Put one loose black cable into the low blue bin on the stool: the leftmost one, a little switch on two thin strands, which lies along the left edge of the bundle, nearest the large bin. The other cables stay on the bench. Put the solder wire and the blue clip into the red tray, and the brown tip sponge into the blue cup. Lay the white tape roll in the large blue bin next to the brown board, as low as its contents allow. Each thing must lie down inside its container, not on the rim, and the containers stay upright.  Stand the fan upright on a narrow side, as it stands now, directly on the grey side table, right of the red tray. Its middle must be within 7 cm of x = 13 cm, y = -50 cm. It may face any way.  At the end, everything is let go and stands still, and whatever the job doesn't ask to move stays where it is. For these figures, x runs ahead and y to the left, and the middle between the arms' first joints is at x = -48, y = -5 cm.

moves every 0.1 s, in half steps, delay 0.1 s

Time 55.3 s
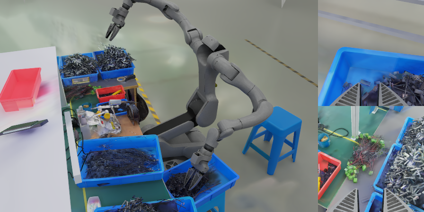C534 R406692749449580467433487573038e517660784 L536822517455580462439504579026e649726575

L457490566507538481500
L455488560504538482500
L459494562503540484500
L461494562502540484500
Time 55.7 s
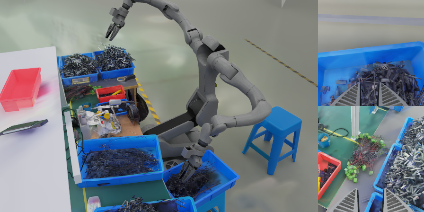C534 R406692749449580467433487573038e517660784 L529821529457587475459506591026e642719566

L464496559500540483500
L462492559501538485500e429434454
L464488559498538487500e429434460
L467490563498540487500
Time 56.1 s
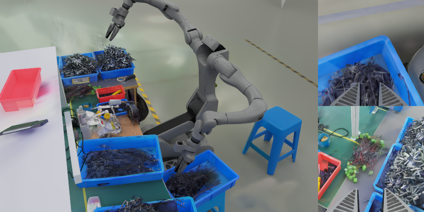C534 R406692749449580467433487573038e517660784 L522822542461591487486507599026e630710558

L468484565498542487500
L467476558497542490500
L467470558496540492500e437452486
L470470561496540492500e445474489
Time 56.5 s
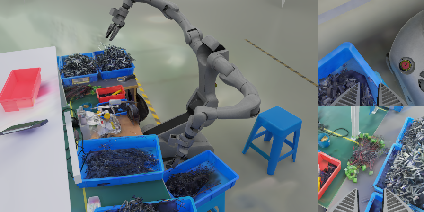C534 R406692749449580467433487573038e517660784 L518821556468595498514506599026e617699553

L464454553496540494505
L451440548494538500505
L447430543493538502505e466508488
L447428547495538502500
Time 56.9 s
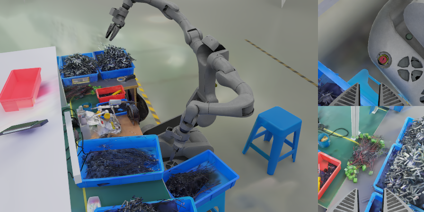C534 R406692749449580467433487573038e517660784 L517818570476597506541505591030e607696551

L451430553497538503500
L456432552497540503500
L462432548496540501509
L460430545497538501509
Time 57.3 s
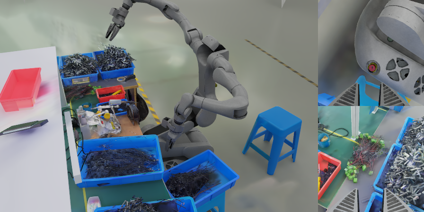C534 R406692749449580467433487573038e517660784 L512807583481598511568504574035e599698549

L455428541497538503505
L455430537497540503500
L454430534497542501500
L452430527497542501500
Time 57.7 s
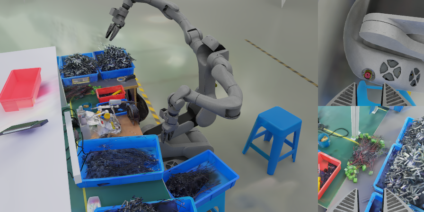C534 R406692749449580467433487573038e517660784 L507797591488598515585503552040e590697548

L450434520497540503500
L450440514497540501500
L450446508496540499500e446424504
L434426495494540504500
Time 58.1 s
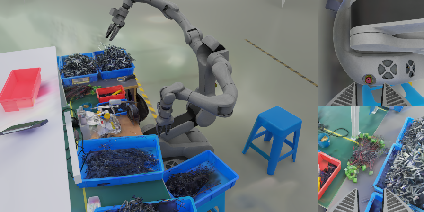C534 R406692749449580467433487573038e517660784 L503792595496599516596499529040e581692548

L420418486493540508500
L424426486493540508500
L422430481493540508500
L430442481494540504500
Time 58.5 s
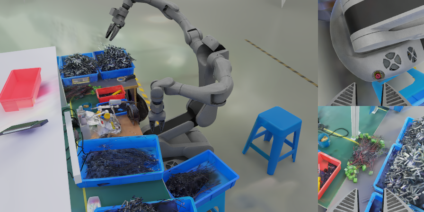C534 R406692749449580467433487573038e517660784 L492781592500599513600500498040e568675552

L430446477492540504500
L430450475492540504500
L431456473492540504500
L429462473492540506500
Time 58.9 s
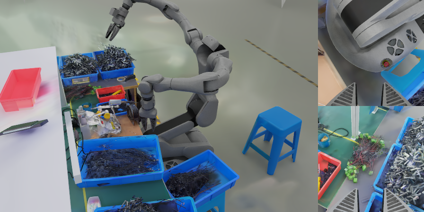C534 R406692749449580467433487573038e517660784 L480774586503600507596499470040e558664559

L456474486494526504500
L464484487495520502500e466476537
L462490480495522502500e462480540
L452484485496524505500
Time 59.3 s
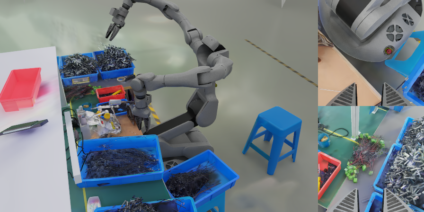C534 R406692749449580467433487573038e517660784 L473772582503600502589499454040e550659566

L468488495499516504500
L478502496499510502500
L482510496497508501500e475490529
L482512498497508501500e473486535
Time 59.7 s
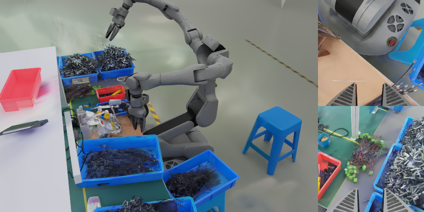C534 R406692749449580467433487573038e517660784 L468773580502600501584499446040e545658571

L476496502499506504500
L480496503501504503500
L489502502502504501500
L490506505502504501500e482488527
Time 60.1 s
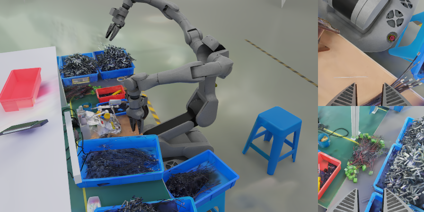C534 R406692749449580467433487573038e517660784 L465773579501600500582499443040e541657575

L490506503499504502500e482484534
L480492503499506504500
L485490507
L494496506
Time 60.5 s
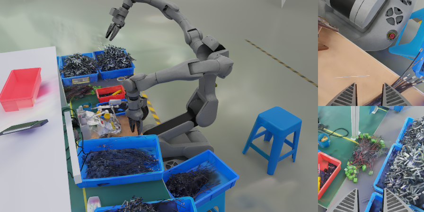C534 R406692749449580467433487573038e517660784 L463774578500600499580499441040e539656579

L497500508
L498500506
hold
hold
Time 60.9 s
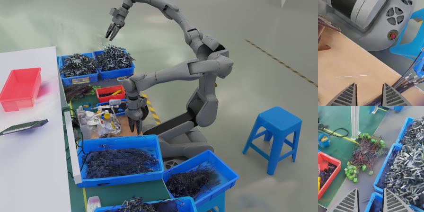C534 R406692749449580467433487573038e517660784 L463774579500600500580499441040e538657580

hold
L490504517
L481508529
L480512531
L487510519
L490512511e484496528
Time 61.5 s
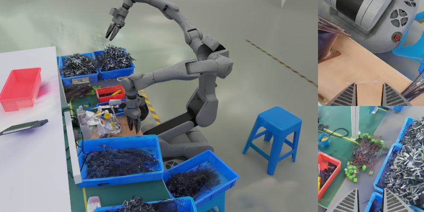C534 R406692749449580467433487573038e517660784 L461775584500600500580500440040e536658582

L491516507e483496530
L487506508
L488504509
L494508504
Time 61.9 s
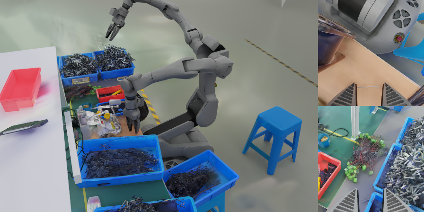C534 R406692749449580467433487573038e517660784 L459778586500600500580500440040e533658586

L497508503
L498508499e494496517
L499506497e493494519
L496502499
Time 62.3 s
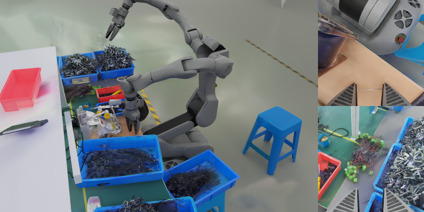C534 R406692749449580467433487573038e517660784 L459780587501600500581500441040e532658588

L496504499
L499506497
L501508496
L501508496
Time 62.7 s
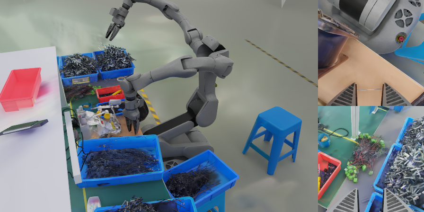C534 R406692749449580467433487573038e517660784 L458780587500600500580500441040e532658589

L501508496
L501508496
L503508497
L503508497
L503508497
L503508497
L503508497
L503508497
L503508497
L503508497
L503508497
L503508497
L503504497
L503502497
L507502498500488500500
L509502499500478500500
L511502498498472499500
L511502498498472499500
L511502498500472500500
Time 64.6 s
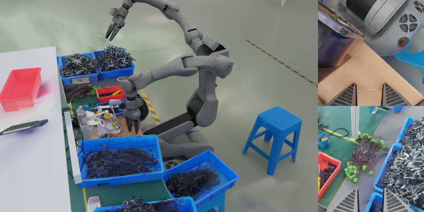C534 R406692749449580467433487573038e517660784 L459780588500600500589500455040e534655589

L512502496500470500500e507480509
L512502496498470499500e504482512
L512502496496474499500
L513502498498474499500
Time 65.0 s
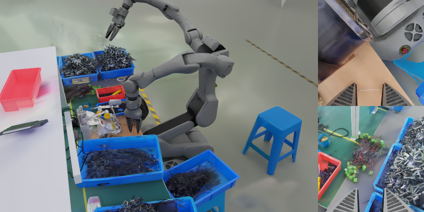C534 R406692749449580467433487573038e517660784 L461780588500600500596500473040e535651589

L513502498498472499500
L514502496499472497500
L512502496499472497500
L512502496498472499500
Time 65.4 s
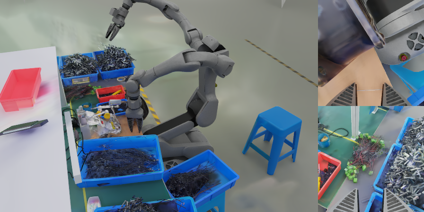C534 R406692749449580467433487573038e517660784 L462780589500600501599500490040e536650590

L512502496498472499500
L510502495498482499500
L506502496498494499500
L506502496
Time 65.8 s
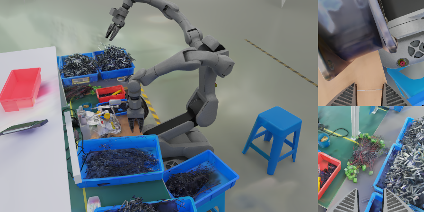C534 R406692749449580467433487573038e517660784 L463780589500600500600500504040e537648590

L506502496
L504502495
L504502495
L504502495
L504502495
L504502495
L504502495
L504502495
L504502495
L504502495
L508502496
L511502498
L515502499
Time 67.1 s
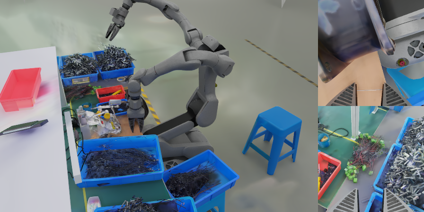C534 R406692749449580467433487573038e517660784 L464780589500600500600500504040e537648590

L515502499
L515502499
L515502499
L515502501
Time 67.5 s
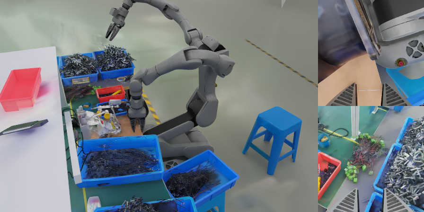C534 R406692749449580467433487573038e517660784 L466780589500600500600500504040e538647590

L515502501
L511496498
L508488496
L508482496505484504500
